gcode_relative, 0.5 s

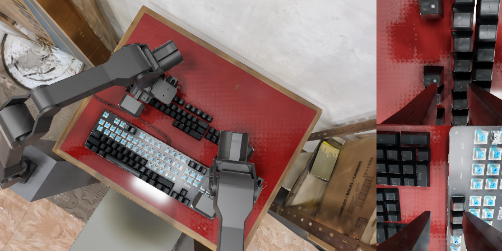R 295 -171 124, 4 3 -100, -100 -2 -4, 23. L 397 114 45, 2 0 -100, -100 0 -2, 21. Camera 292 -84 890, 8 6 -99, 53 -85 0

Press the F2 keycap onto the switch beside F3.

T2 G91 G1 X9.5 Y2.3 Z-5.3 A0.1 B0.2 C-0.2 S22.0
